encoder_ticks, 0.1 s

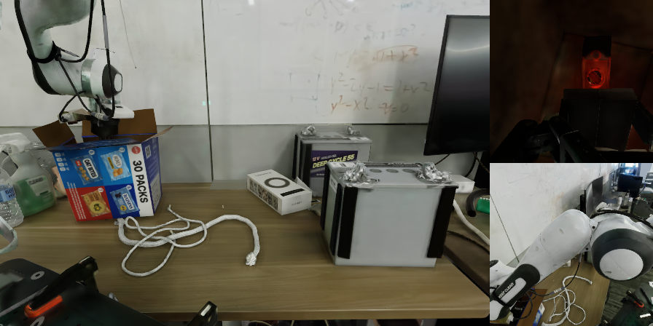R joints 33 47 10 -88 3 132 82, 499 483 142, -14 10 -98, 69 72 -3, 64. Camera 11 -261 424, 84 43 -33, 45 -89 -2
2428,2583,2156,1045,2081,3553,2976,64

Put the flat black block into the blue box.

2426,2620,2158,1046,2077,3603,2957,23
